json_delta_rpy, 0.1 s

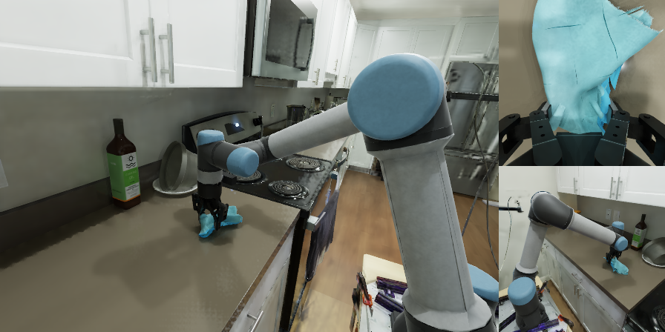R 631 -36 27, 0 0 -100, -99 16 0, 55. Camera 253 539 480, 37 -86 -34, -91 -42 7

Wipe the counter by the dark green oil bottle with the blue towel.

{"arm": {"position": {"x": -0.1, "y": 5.1, "z": -0.1}, "grip": 0.56}}
